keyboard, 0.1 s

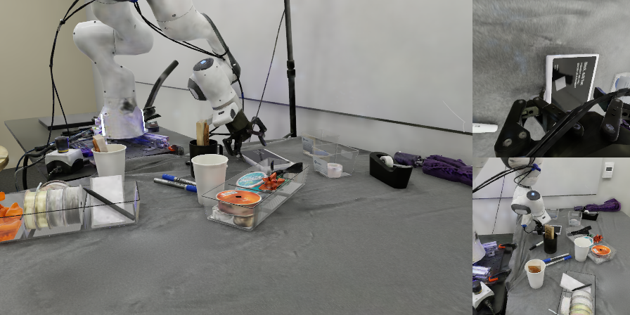R 63 329 1141, 46 86 21, 78 -51 37, 84. Camera 353, 0 29 96, 100 0 0

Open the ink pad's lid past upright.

> d2 r3 w1 x1
